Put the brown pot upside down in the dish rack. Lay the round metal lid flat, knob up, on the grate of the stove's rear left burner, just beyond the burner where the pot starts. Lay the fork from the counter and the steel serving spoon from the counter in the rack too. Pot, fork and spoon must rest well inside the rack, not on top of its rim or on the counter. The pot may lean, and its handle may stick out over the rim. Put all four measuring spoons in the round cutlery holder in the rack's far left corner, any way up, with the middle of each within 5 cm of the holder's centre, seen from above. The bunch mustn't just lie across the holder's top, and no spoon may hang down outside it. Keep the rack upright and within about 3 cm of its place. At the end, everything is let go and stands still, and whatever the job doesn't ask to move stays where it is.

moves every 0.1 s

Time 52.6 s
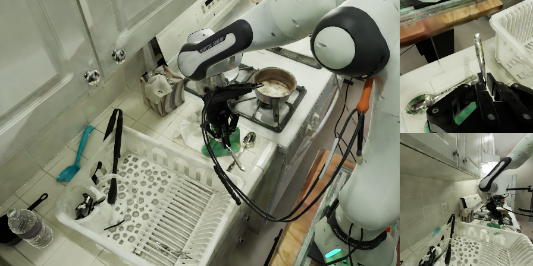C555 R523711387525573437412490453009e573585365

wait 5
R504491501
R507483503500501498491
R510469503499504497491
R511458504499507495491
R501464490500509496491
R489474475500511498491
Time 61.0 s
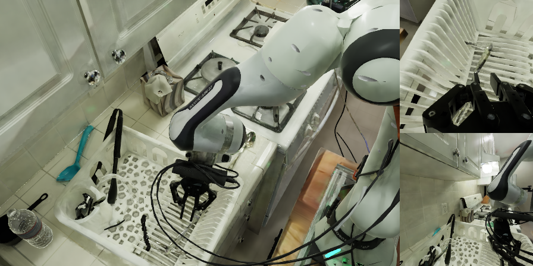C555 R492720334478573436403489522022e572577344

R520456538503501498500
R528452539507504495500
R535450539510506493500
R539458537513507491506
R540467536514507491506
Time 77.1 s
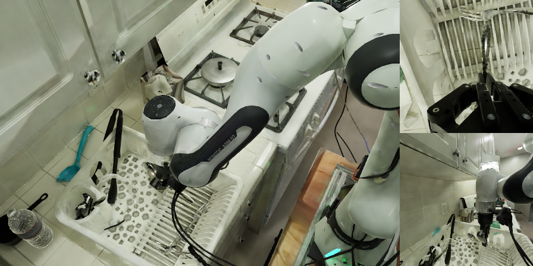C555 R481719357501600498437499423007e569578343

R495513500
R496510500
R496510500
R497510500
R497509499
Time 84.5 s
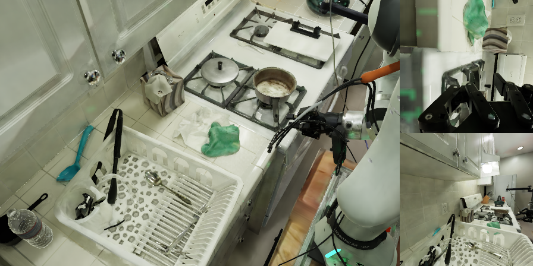C555 R575713416415536538467407514036e600578363

R502507516504510507500
R502505515504509506500
R501504514504509505500
R501504514504509505500
R500501512504507504500
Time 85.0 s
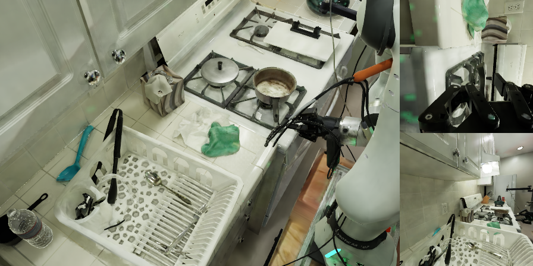C555 R575716418417532546473405517036e598581369

R501500510504505504500
R501498509504504503500
R502496509505503502500
R502495509505503502500
R501495509505503502500
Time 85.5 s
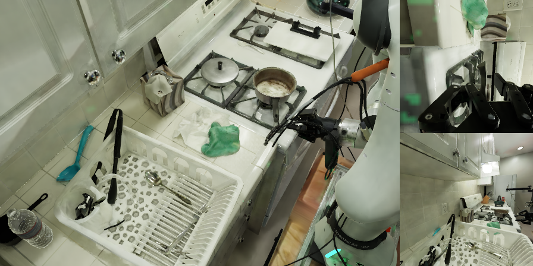C555 R575717419417530548475405517036e598583371

R501496508504502502500
R501499505
R500500503
hold
hold
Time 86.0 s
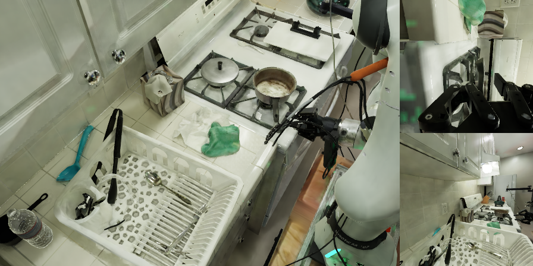C555 R575716421418527550477404514036e598583372

hold
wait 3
R498501501
R495501502
R488504507
R481506510
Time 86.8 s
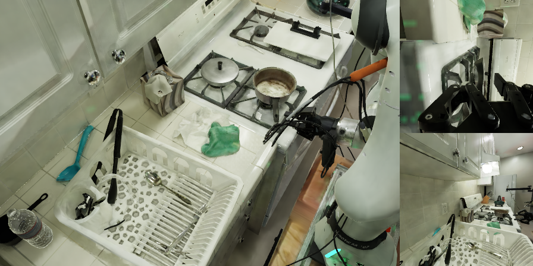C555 R574716422418527551477404514036e598584372

R476509513
R474511513
R477512511
R481511510498499498500
R487509507497500498500
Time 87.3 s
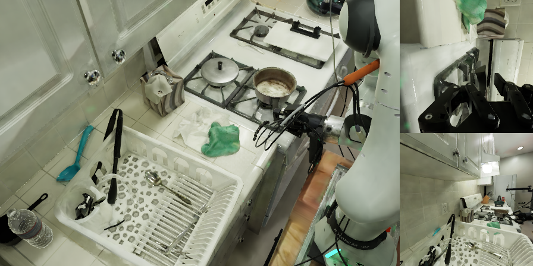C555 R565718427418525551478403512036e593586375

R492507505497500498500
R496506503497500498500
R498505502497500498500
R499505501497500498500
R499505501497500498500
R499505500497500498500
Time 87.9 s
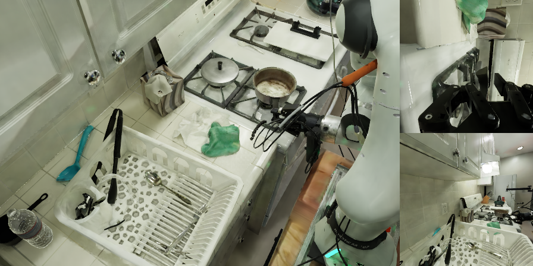C555 R564719428418526551477403512036e592586375

R499505500497500498500
R498503500497500499465
R498501500498500499465
R499500500499500500469
R501499500500500500478
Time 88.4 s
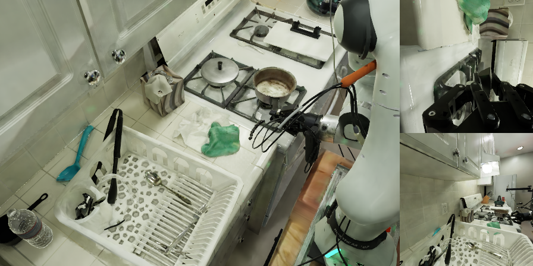C555 R563720428418528550476404514022e591586375

R502500499499500500478
R502500499499500500478
R502500499
R502500499
R502500499
R502500499
R502496499500500501490
R501492499
R501481497502500504490
R499470496504500507490
R498459494506500510490
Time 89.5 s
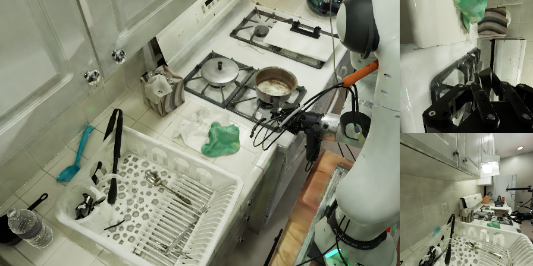C555 R564717428417527550478404515021e592585373

R496450493508500512490
R495445492509500513480
R496444491509501513481
R497451491508501512483
R497458491508501510484
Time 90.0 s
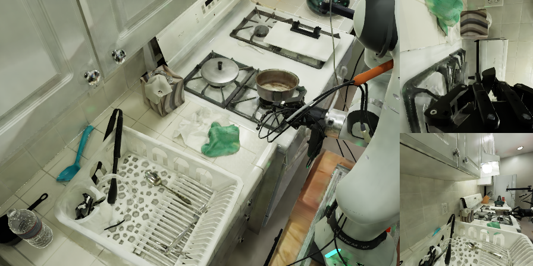C555 R563706427416517551487402512016e596580367

R496465494508500509484
R496470496508500507484
R497474498508499506490
R497476498508499505490
R498477499508499505490
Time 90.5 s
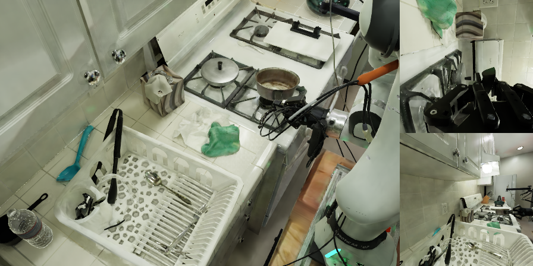C555 R563703426415515551490401511016e598579365

R498477499508500505490
R499480499507500504490
R499486499506500503490
R499492498504500501490
R499497499
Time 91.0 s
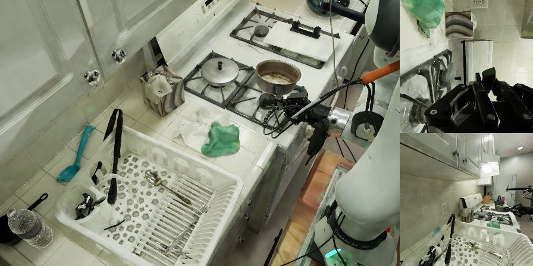C555 R563698426415507552494400505016e599578364

hold
hold
R499502500
R499502500
R499502500
R499502500
R499502500
R499502500
R499502500
R499502500
R499502500
R499502500
R499502500
R499502500
R500502500
R500502500
R500502501
R500502501
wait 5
R500496503497501501490
R500492505495501501490
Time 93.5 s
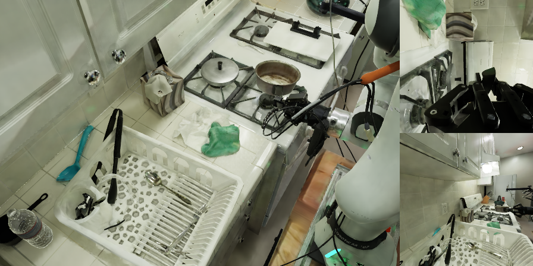C555 R562698425415508552494400505016e600578362

R499480510488502503490
R498467514483503505490
R498454518478504506490
R498445518476505507490
R497441515475505508490
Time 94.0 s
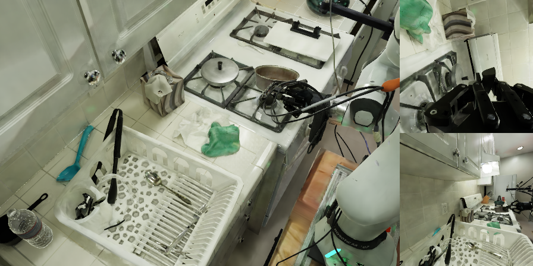C555 R562691431416518551498405530016e605572348

R496441512475505508490
R494446508475504508490
R493451506474504507490
R492456503473504507490
R491460501473504506490
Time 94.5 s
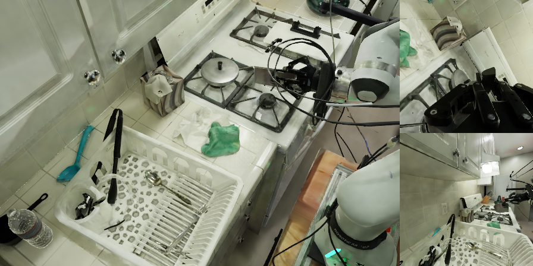C555 R559675435417528548507420559016e614569325

R489464498473503505490
R488467496473503505490
R487470495472503505490
R486472494472504504490
R486473493472504504490
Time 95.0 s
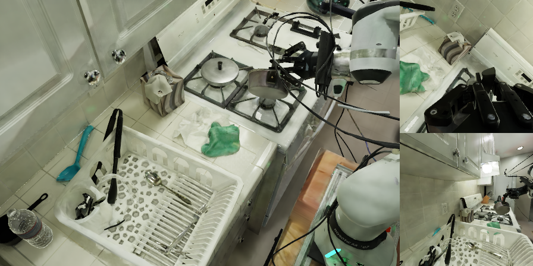C555 R554666433415538538512445583016e617570314

R486474493472504504490
R485474493472504504490
R485475493472504504490
R481477491471504504490
R477478488471503505490
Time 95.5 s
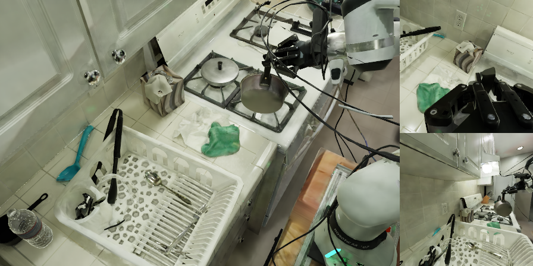C555 R547658429415545526517476596016e617571310

R471480483471503505490
R466482479471503506490
R462485476472503506490
R460487474473503506490
R466488479478503505490
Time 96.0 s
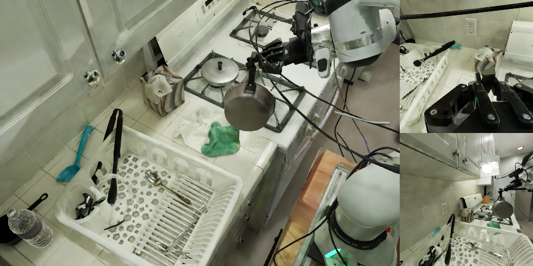C555 R533655421413547514520508598016e616571309

R465489479479503505490
R463489479480504506490
R461489478479505507490
R458490476479505507490
R458492476478505506490
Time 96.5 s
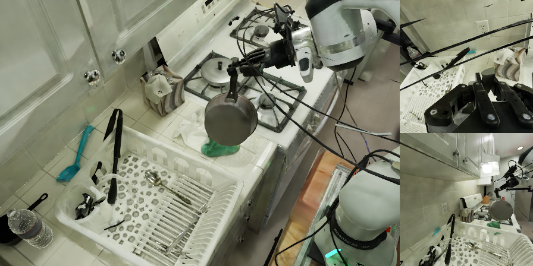C555 R519653412411544505521530593016e616571309

R459494476479505505490
R460499476478505505490
R460503477478505505490
R464506481479506505490
R466514482478506505490
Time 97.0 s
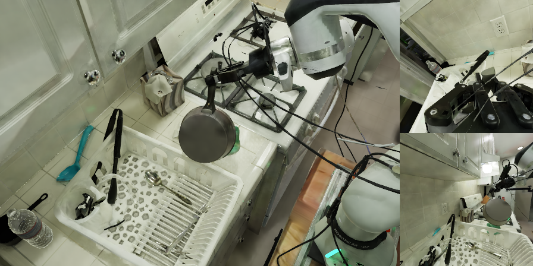C555 R504653402408539498520552583016e614570312

R468520482478506505490
R474520485480506504490
R477526485481505505490
R480531485481505506490
R482530486482505506490
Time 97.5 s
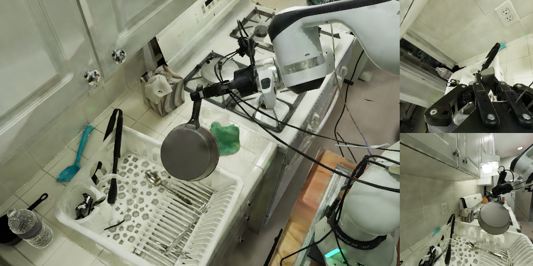C555 R495662394406533495521569569016e609569319

R486536487483504507490
R488539488484504507490
R490542488484504508490
R493532493488503506490
R494530495489503506490
